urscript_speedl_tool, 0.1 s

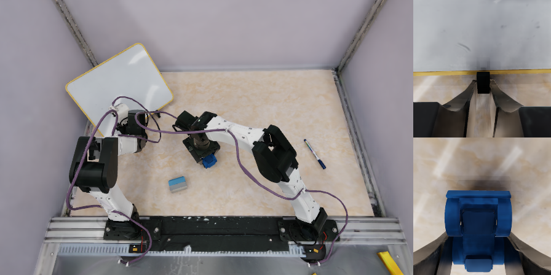R -38 929 441, -9 98 16, 82 -2 57, 55. L -358 934 560, -54 56 63, 76 1 65, 13. Camera 960, -3 87 50, 100 4 0

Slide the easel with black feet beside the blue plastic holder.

speedl(in_tool([-0.065, 0.073, -0.013, 0.16, 0.02, -0.67]), a=5) # right
rq_move(215) # right
speedl(in_tool([-0.012, 0.066, -0.024, -0.02, 0.00, -0.02]), a=5) # left
rq_move(255) # left
